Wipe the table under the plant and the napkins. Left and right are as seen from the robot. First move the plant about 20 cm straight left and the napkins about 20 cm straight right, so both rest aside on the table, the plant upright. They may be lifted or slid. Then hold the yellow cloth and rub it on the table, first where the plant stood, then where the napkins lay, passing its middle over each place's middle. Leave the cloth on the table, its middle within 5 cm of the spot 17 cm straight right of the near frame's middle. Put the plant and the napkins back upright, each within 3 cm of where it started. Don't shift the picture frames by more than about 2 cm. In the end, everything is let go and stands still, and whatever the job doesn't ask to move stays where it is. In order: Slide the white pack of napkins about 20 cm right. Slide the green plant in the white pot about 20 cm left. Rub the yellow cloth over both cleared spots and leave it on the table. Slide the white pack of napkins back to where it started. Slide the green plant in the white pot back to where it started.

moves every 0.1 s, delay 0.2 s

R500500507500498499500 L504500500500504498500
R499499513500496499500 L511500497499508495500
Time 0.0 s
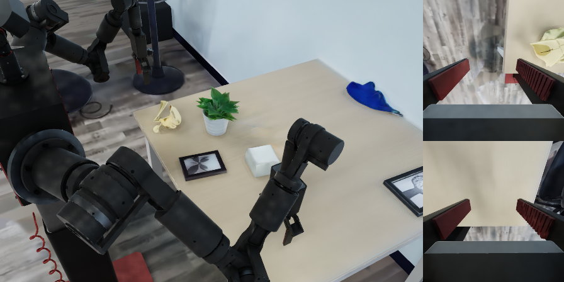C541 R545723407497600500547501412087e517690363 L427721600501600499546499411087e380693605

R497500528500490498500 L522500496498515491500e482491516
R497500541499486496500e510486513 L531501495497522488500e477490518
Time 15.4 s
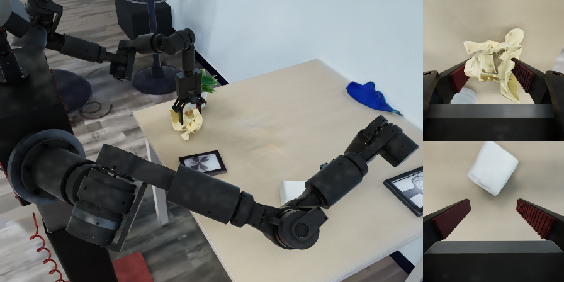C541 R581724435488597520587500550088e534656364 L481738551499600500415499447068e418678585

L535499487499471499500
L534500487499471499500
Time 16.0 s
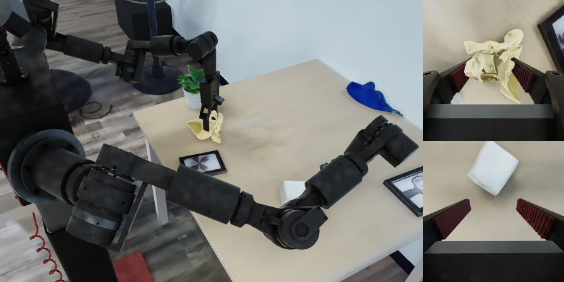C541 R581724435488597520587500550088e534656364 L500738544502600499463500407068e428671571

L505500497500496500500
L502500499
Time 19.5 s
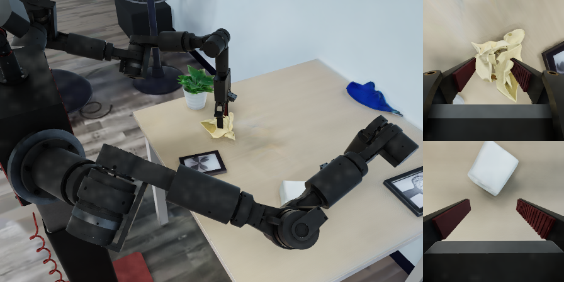C541 R581724435488597520587500550088e534656364 L512737550504600499473500404065e433662566

L504500516
L501500504
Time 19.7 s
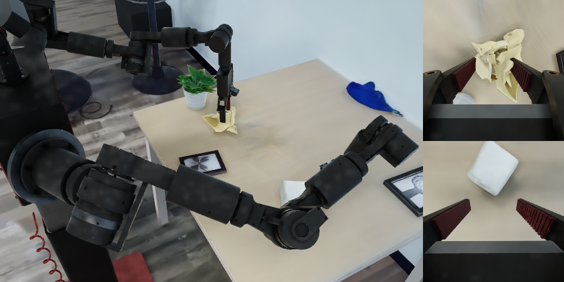C541 R581724435488597520587500550088e534656364 L515737558504600499473500404065e434659568

hold
hold
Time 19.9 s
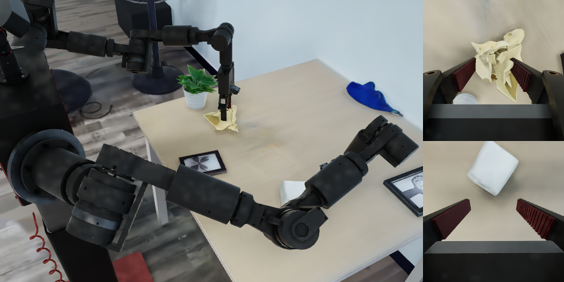C541 R581724435488597520587500550088e534656364 L515737559504600499474500403065e434659568

hold
hold
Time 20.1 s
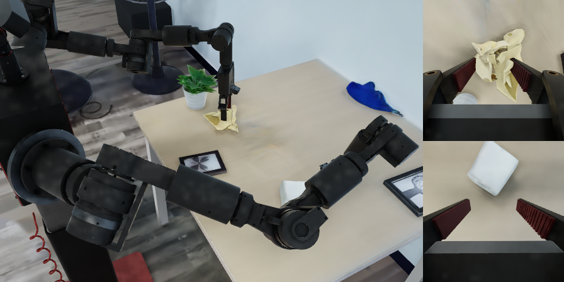C541 R581724435488597520587500550088e534656364 L515737559504600499474500403065e434659568

L503500496499500498490
L507500491499500497490
L516501479498500494490
L524500467497500490504
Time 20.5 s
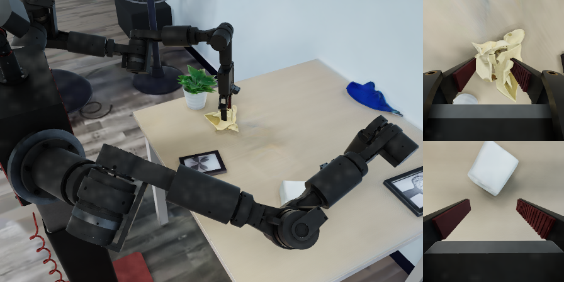C541 R581724435488597520587500550088e534656364 L516737559505600499474500404064e434659568

L530501456496501487500
L534501451496501486500
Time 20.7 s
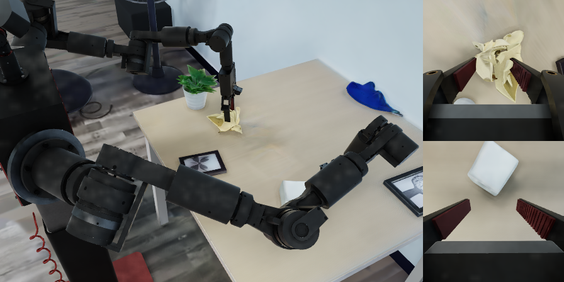C541 R581724435488597520587500550088e534656364 L520737555511599498474501403064e434660568

L535501449495501486500
L534501448495501486500
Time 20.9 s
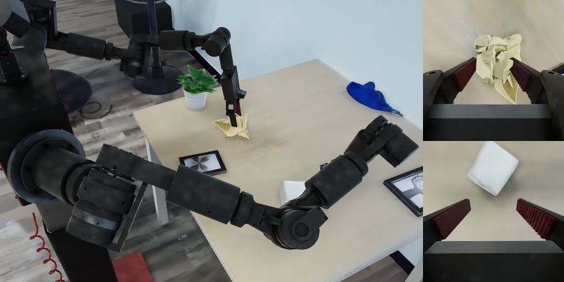C541 R581724435488597520587500550088e534656364 L527736546521598495474501403064e433663566

L534502449496500486500
L533503449496500486500
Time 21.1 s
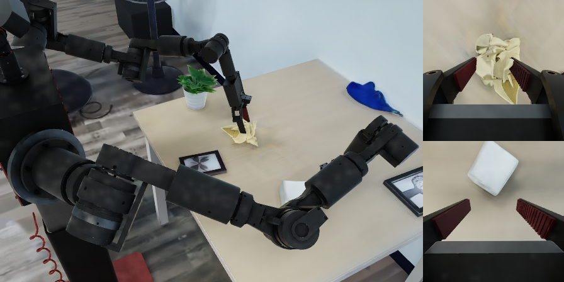C541 R581724435488597520587500550088e534656364 L535736536532594492474500404063e432666563

L529502454496501487500
L525503460497501489500
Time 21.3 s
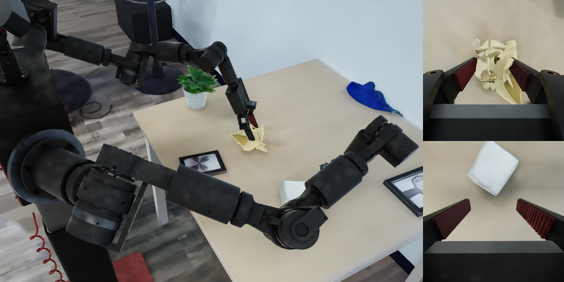C541 R581724435488597520587500550088e534656364 L545736523545589488474500403062e431669559

L516503472498500493500
L509503482499500496500e501497497
